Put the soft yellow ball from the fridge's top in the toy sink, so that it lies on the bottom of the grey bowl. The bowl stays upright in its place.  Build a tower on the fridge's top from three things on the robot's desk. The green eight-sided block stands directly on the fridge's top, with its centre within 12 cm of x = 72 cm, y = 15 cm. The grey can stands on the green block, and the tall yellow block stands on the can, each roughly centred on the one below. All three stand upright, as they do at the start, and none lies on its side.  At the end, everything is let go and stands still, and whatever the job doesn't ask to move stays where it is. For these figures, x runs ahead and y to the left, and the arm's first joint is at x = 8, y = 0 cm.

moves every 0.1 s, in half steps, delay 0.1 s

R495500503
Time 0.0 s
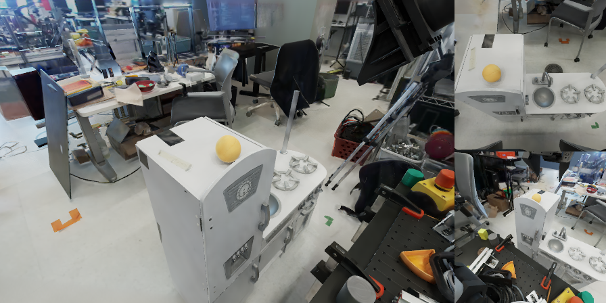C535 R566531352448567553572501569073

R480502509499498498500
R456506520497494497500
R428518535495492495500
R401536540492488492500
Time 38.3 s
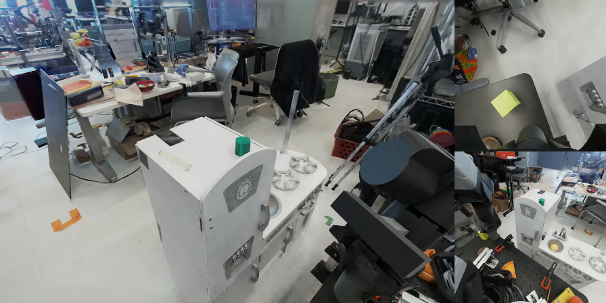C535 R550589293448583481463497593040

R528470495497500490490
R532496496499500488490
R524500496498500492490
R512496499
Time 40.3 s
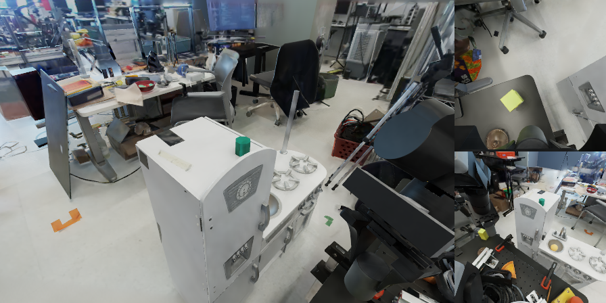C535 R554585292451585480462500593040

hold
R497498503500502500490
R486492510502506499490
R472484520502510499490
R451472533502518499490
R429460552502526501490
R418454567502532501490
R417454579502536499490
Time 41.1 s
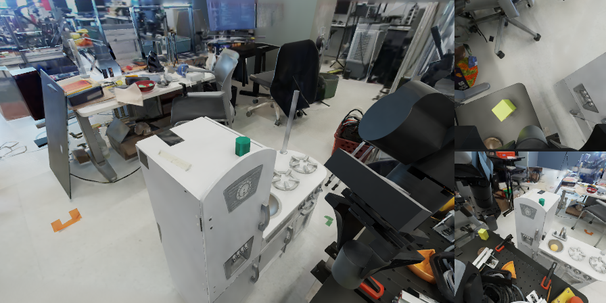C535 R547581296449584483469500595040

R418454589503540497490
R418454600503544495490
R421454609501548496490
R426454620501550496490
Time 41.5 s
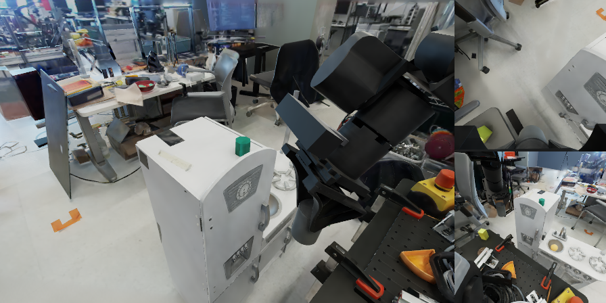C535 R530570311444582495491499600040

R436458626500552494490
R443462630500554494490
R454468632498554494490
R466474631498554494490
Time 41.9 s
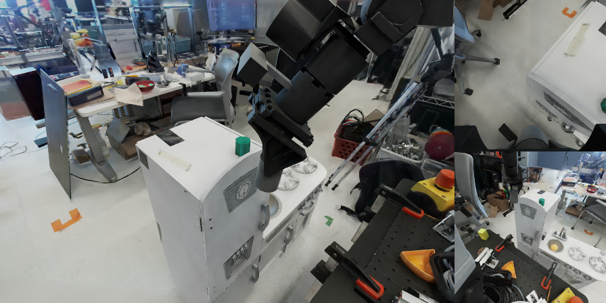C535 R519561329442581509513499599040

R478478630497552495490
R487484625497550495490
R493488617497548495490
R501496607497544495490
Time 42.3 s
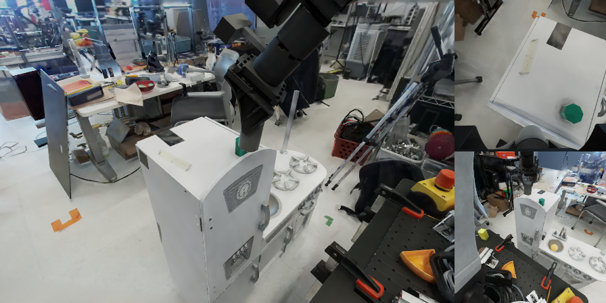C535 R513554350444580523538500593040

R506502596497540495490
R511508582497534495490
R512510569498530494490
R512514555498524494490
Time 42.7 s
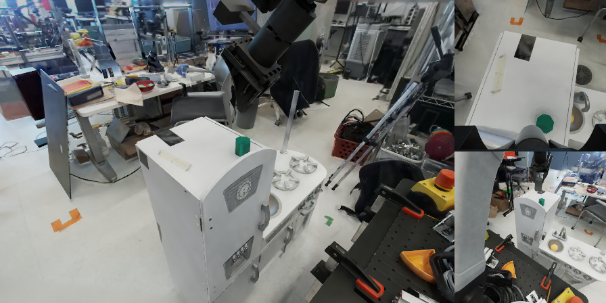C535 R513551365448579533554501584040

R510516537498518494490
R506520523498512494490
R504522515498508494490
R499522513499506496490
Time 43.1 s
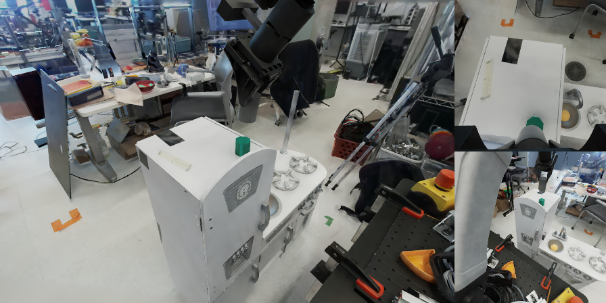C535 R514550369451579536560501580040

R499520513501506496490
R498520515501504496490
R498520515501504496490
R499518513
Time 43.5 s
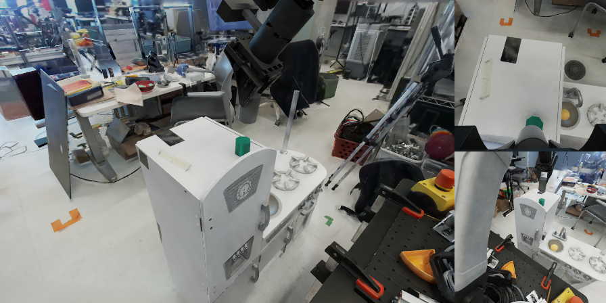C535 R514551370452580536561501579040

R502512508
R502500506
R501496504
R499496502
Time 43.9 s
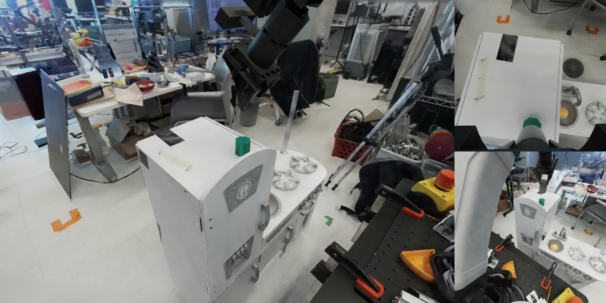C535 R514553371453580537562500579040

hold
hold
hold
hold
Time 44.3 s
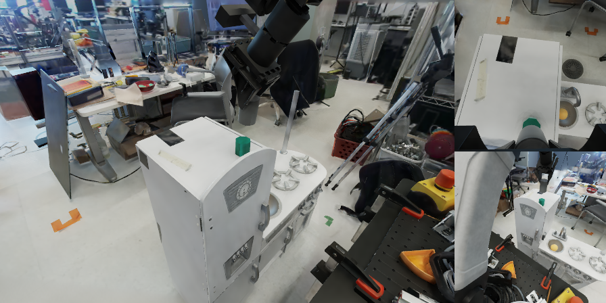C535 R514552371453580537562500579040

hold
R495520503498500499490
R490540509497500497490
R491538506
R492540508497500495490
R490532509
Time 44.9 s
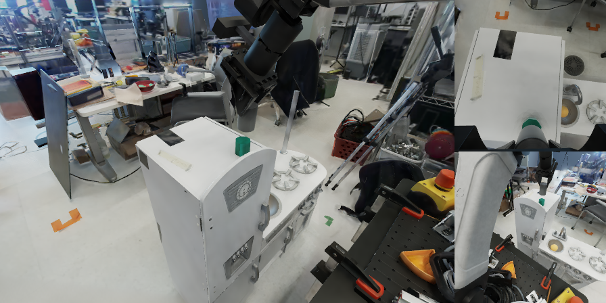C535 R513559372456583535562500578040

R488526511499500498490
R492522510
R492520508500500500490
R495516505500500500490
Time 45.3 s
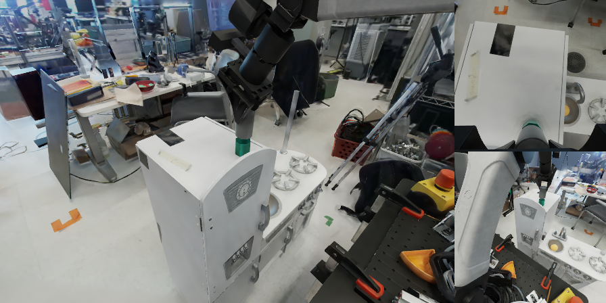C535 R512563373457584534562500578040

R495516505500500500490
R495512505
R495514505500500500490
R495514505500500500490
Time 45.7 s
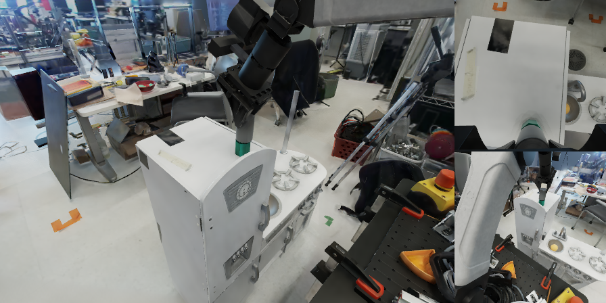C535 R512565373459585533562500578040

R495512503
R495508503
R497506503
R497506503
R497506503
R497506503
R497506503
R497506503
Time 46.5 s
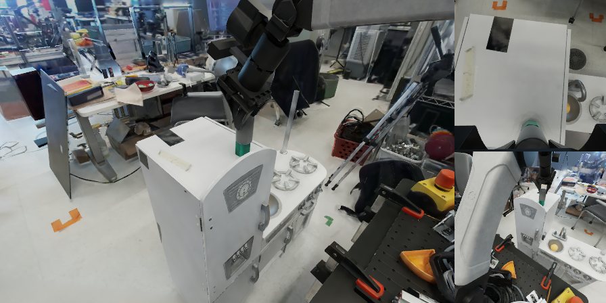C535 R512566373459585533562500578040

R499508502
R500506500
R502506499
R502506499
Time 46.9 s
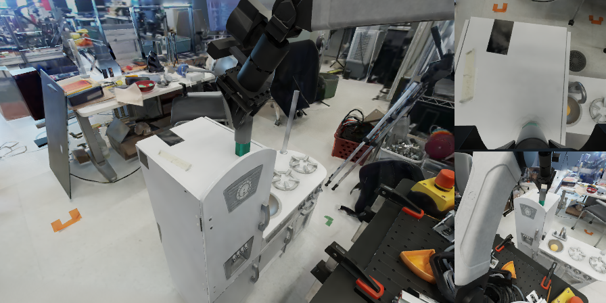C535 R511566373458584534562500578040

R504506499
R504506499
R504506499498500499518
R503506497497500497518
R505480497501500502517
R504452493503500505500
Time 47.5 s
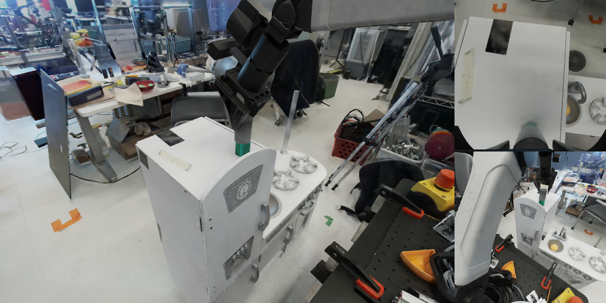C535 R512567374458584534562500578057

R510404481510498514500
R513354472517498525500
R508354475517498525500
R501362463518496530500
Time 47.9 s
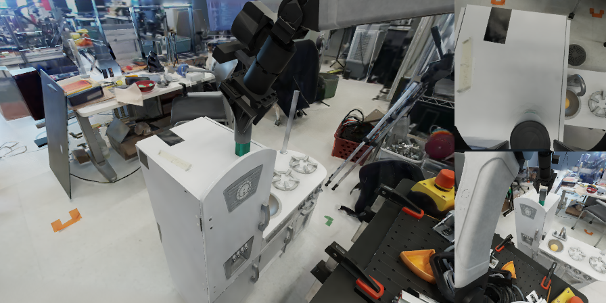C535 R517563370459585533562500578057

R501398446516494529500
R514436420510492522500
R500446436509492518500
R490446438509492520500
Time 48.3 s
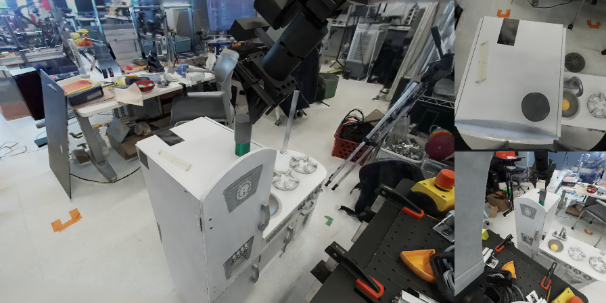C535 R521557362454582535561501579057

R491446440510492524500
R505454424508492523500
R499448438507492521500
R493446440508492523500
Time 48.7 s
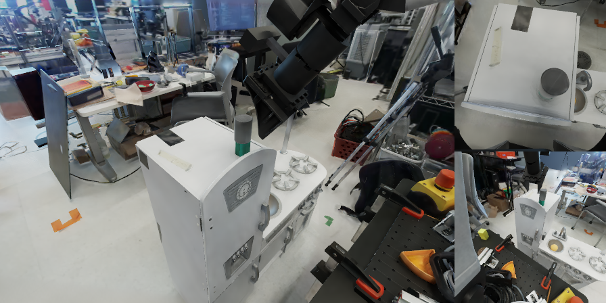C535 R525560351451581533558502582057

R494452437508494523500
R507464422507492521500
R500460438507494519500
R497460441507494521500
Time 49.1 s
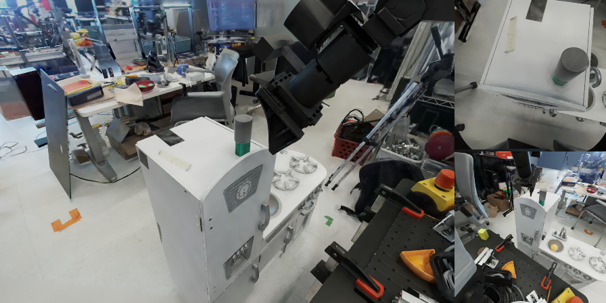C535 R528562340448580530554504584057

R498464443507496521500
R507474430507496519500
R501468442505496519500
R498470443505496519500
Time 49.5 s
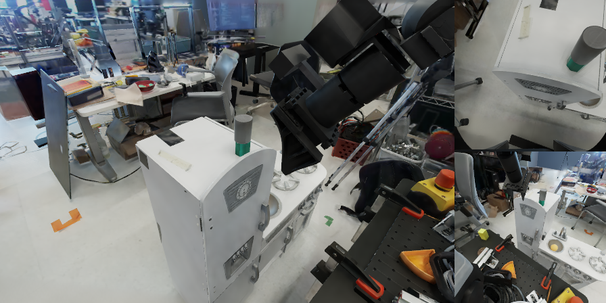C535 R532565329446579528551504586057

R498474443506498521500
R505482433505496519500
R500478442505496517500
R496480445503498520500
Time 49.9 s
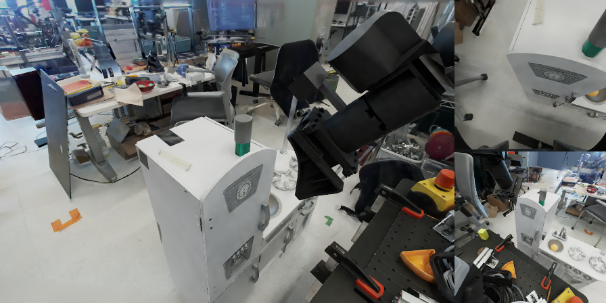C535 R536569317443578526548505588057

R496482445503500520500
R503492433503498520500
R498484445503498518500
R495486448503500520500
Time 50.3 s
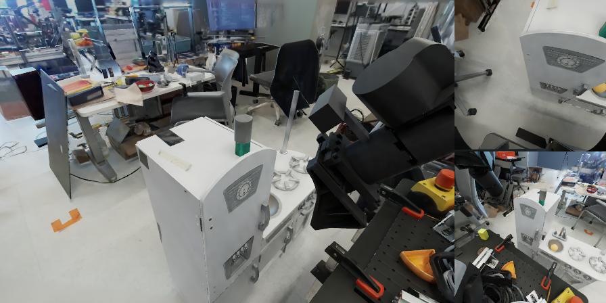C535 R539574309442578525546506589057

R493488448501500520500
R498496435501498520500
R495490448501500518500
R493492448501502520500
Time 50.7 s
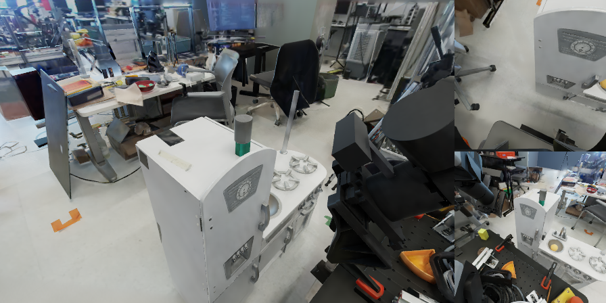C535 R543579299441577523543506590057

R490494447499502521500
R493502434499500521500
R490494447499500519500
R486494452499502519500
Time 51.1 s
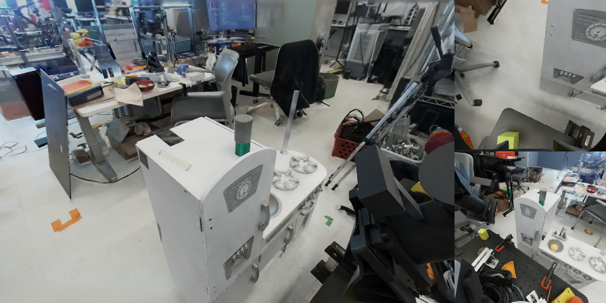C535 R547586289439576522540506591057

R485496458499504519500
R488502455498504517500
R491504459497502513500
R488498468497504513500
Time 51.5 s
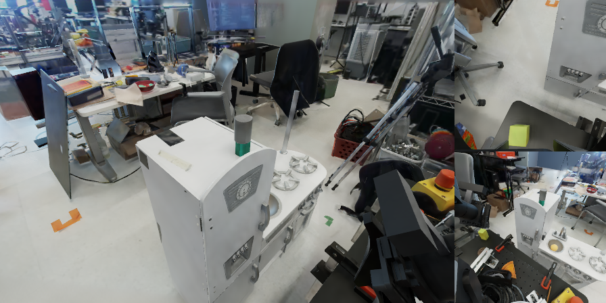C535 R549589284437574522540507591057

R481488476497504513500
R481486476497502513500
R484486477497502511500
R486490477497500511500
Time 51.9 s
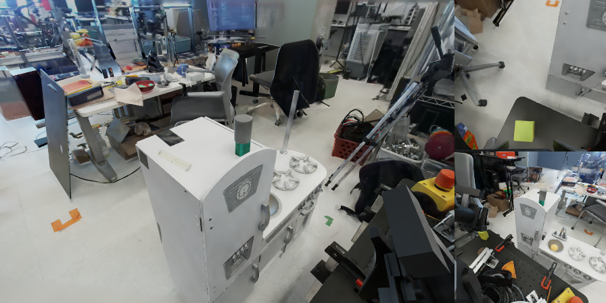C535 R549591280435573522541508591057

R488492476498500509500
R488492476498500509500
R486490477498500509500
R485486483498500509500
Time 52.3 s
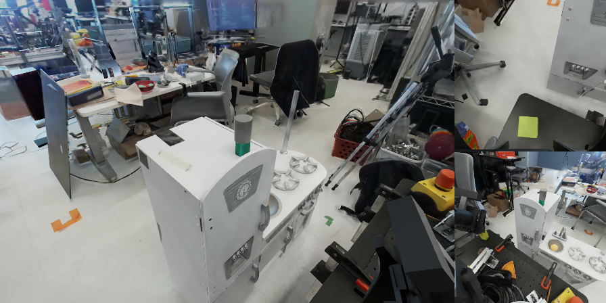C535 R550593278435573522540508591057

R484482488498500509500
R483480490498500509500
R483480490498500509500
R485480489498500509500
R485482489498500509500
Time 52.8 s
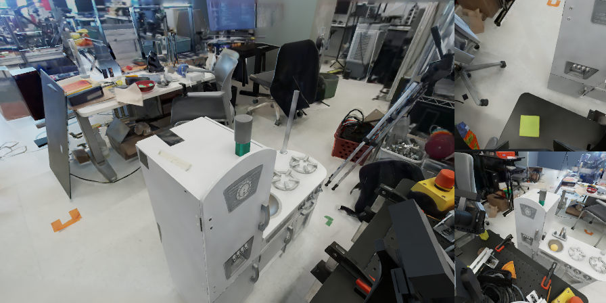C535 R550593278435573522541508591057

R485482489498500509500
R486484493498500507500
R488484495498500507500
R489486497
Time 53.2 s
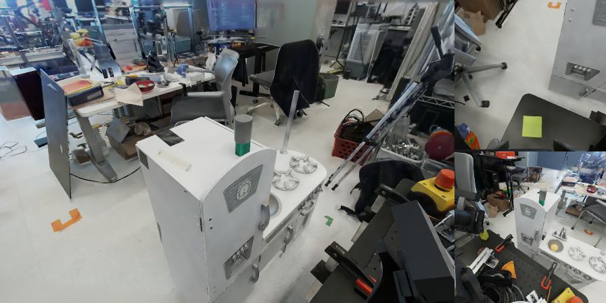C535 R549592277434572522540509591057

R489486497
R493490498
R496494499
R496496499
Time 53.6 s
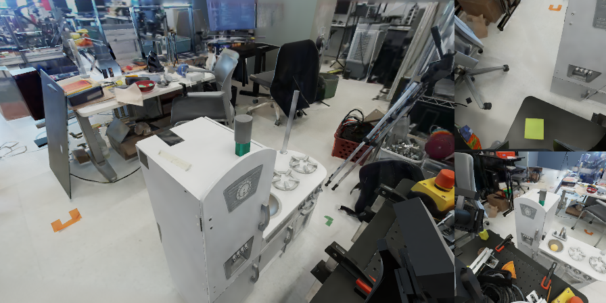C535 R548591277432570522540511591057

R498498499
hold
hold
hold
